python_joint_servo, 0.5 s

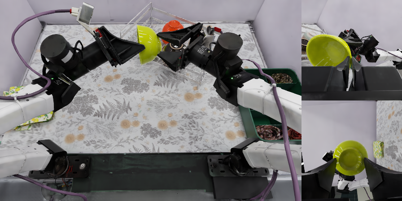R joints 28 68 36 32 -20 93, 295 -43 296, 67 74 -1, -4 2 -100, 66. L joints -33 63 37 39 27 -47, 249 22 334, 49 -85 20, -72 -26 64, 5. Camera -136 -8 706, 50 0 -87, 0 -100 0
right.servo_j([0.482, 1.185, 0.630, 0.551, -0.352, 1.629])
right.gripper.move(0.066)
left.servo_j([-0.584, 1.107, 0.650, 0.682, 0.463, -0.817])
left.gripper.move(0.005)

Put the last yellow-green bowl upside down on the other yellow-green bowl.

right.servo_j([0.481, 1.193, 0.636, 0.565, -0.343, 1.622])
right.gripper.move(0.017)
left.servo_j([-0.584, 1.106, 0.651, 0.682, 0.475, -0.818])
left.gripper.move(0.000)
